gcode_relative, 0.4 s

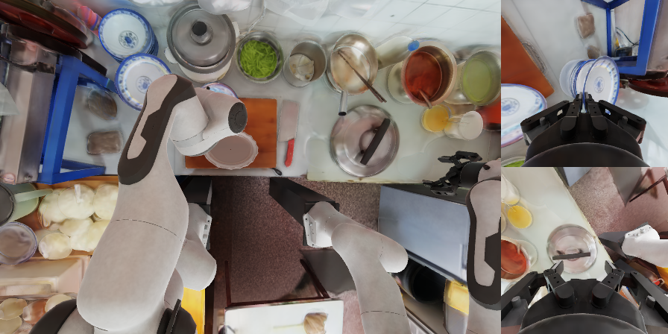R 255 -508 350, -1 0 -100, -82 57 1, 85. L 476 335 220, 29 59 -75, 30 69 66, 5. Camera 318 185 969, -9 -14 -99, 2 -99 14

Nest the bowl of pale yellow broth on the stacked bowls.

T2 G91 G1 X7.7 Y12.1 Z-1.4 A0.0 B-0.1 C0.3 S0.3
